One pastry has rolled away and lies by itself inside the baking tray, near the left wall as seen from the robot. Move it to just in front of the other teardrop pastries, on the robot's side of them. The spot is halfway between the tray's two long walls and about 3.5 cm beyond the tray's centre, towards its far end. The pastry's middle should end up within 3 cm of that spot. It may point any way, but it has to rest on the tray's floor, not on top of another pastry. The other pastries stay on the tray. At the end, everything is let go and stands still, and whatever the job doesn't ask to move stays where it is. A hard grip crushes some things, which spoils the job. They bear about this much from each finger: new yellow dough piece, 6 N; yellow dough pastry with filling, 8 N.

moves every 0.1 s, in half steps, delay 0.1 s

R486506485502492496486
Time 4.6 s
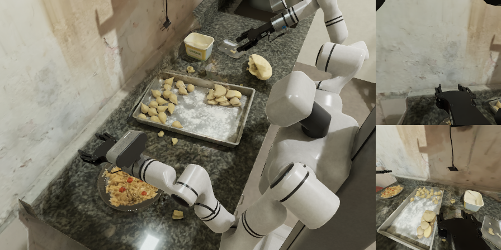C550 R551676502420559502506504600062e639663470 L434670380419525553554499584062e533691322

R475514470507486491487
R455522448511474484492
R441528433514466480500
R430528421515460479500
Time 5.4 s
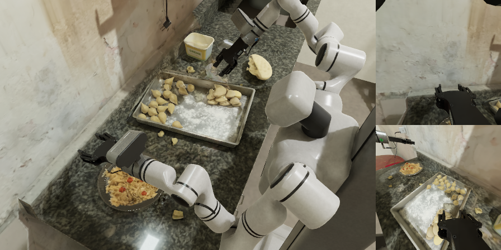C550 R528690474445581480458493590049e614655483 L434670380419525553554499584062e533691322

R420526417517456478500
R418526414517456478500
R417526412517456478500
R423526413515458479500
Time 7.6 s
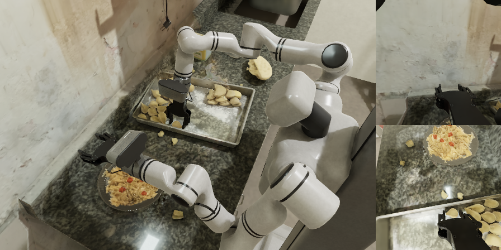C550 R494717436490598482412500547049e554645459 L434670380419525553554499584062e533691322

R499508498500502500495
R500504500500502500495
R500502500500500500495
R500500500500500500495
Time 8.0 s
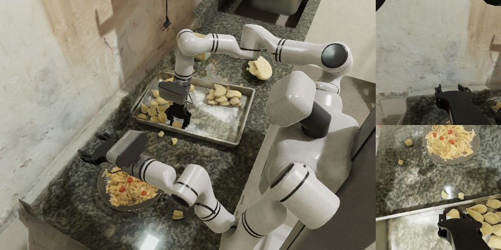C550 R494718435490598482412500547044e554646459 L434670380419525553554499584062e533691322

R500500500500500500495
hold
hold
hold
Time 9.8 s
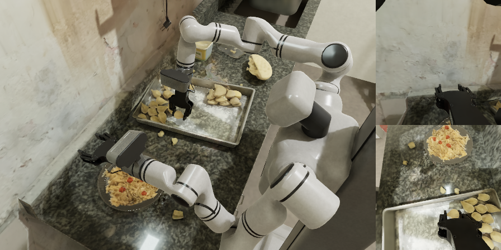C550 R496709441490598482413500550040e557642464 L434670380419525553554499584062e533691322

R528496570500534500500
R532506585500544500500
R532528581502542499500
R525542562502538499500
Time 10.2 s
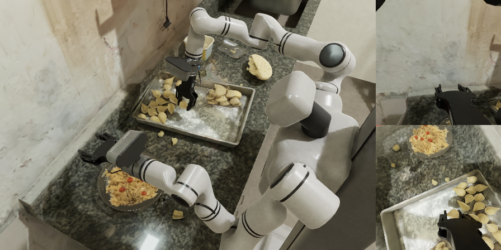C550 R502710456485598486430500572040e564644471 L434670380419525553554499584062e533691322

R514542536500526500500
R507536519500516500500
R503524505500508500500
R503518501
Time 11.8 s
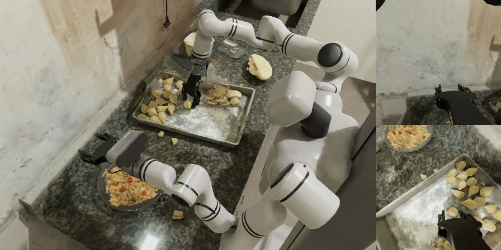C550 R505711462484598488441500581052e569646475 L434670380419525553554499584062e533691322

R507446508
R507456508
R503476505
R499490503
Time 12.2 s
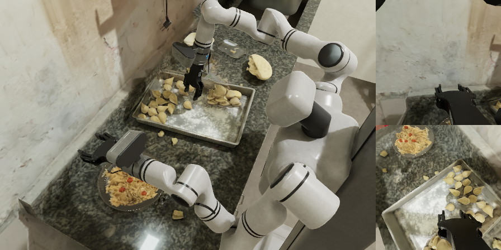C550 R506703463483598488441500581052e569642476 L434670380419525553554499584062e533691322

hold
hold
hold
hold
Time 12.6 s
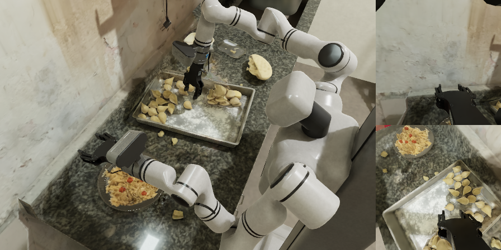C550 R506703463483598488441500581052e569642476 L434670380419525553554499584062e533691322

hold
hold
hold
hold
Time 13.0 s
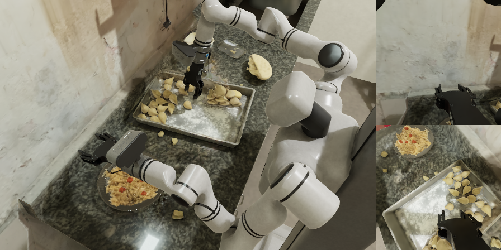C550 R506703463483598488441500581052e569642476 L434670380419525553554499584062e533691322

hold
hold
hold
hold
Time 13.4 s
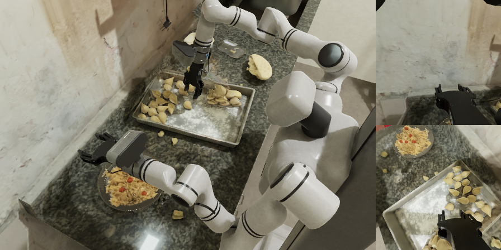C550 R506703463483598488441500581052e569642476 L434670380419525553554499584062e533691322

done
